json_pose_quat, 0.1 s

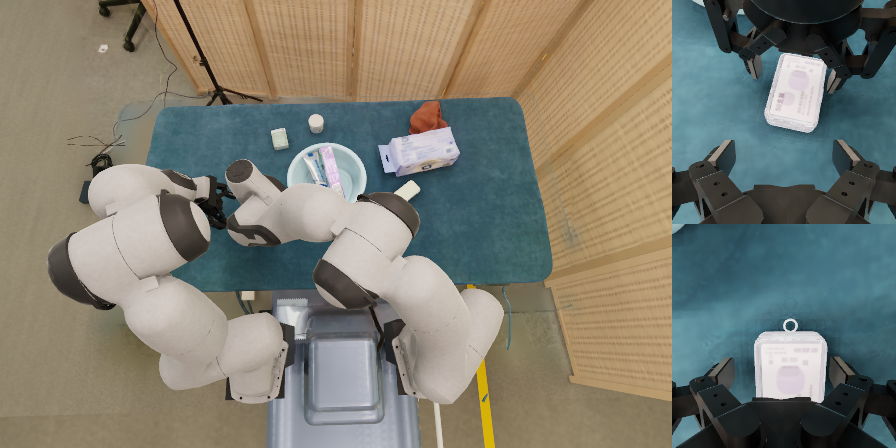R 415 239 20, 0 1 -100, -99 17 0, 85. L 423 333 53, 2 -55 -83, -100 -4 0, 85. Camera 17 3 1126, 31 0 -95, -3 -100 -1
{"right": {"position": [0.415, 0.239, 0.020], "rotation": [0.002, -0.645, 0.764, 0.002], "gripper": 0.085}, "left": {"position": [0.423, 0.333, 0.053], "rotation": [0.201, 0.692, -0.661, 0.207], "gripper": 0.085}}

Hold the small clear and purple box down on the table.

{"right": {"position": [0.415, 0.238, 0.020], "rotation": [-0.003, -0.645, 0.764, 0.000]}, "left": {"position": [0.424, 0.333, 0.054]}}
